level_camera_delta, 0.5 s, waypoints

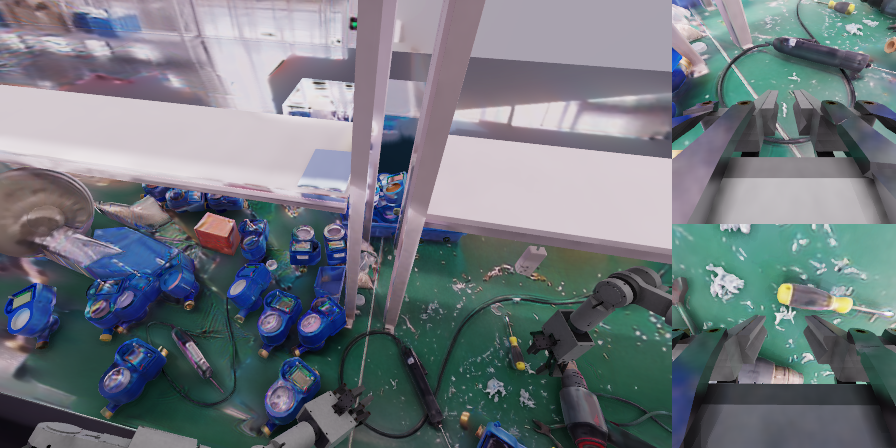R 569 901 364, 0 100 0, -1 0 100, 44. L 75 884 268, 58 64 50, 66 0 -75, 17. Base. Camera 954, 0 71 71, 100 -1 0

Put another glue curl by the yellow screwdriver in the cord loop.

R501513500500501500502 L429418435500503500502 B500500500
